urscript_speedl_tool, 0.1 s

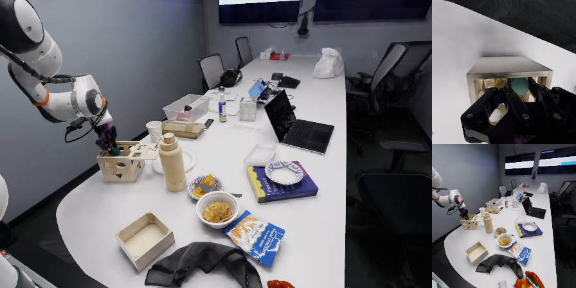R -505 515 823, 1 100 9, 6 -9 99, 37. Camera 645, -2 53 85, 100 5 0

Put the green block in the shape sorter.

speedl(in_tool([-0.002, -0.001, 0.003, 0.00, 0.00, 0.00]), a=5)
rq_move(255)
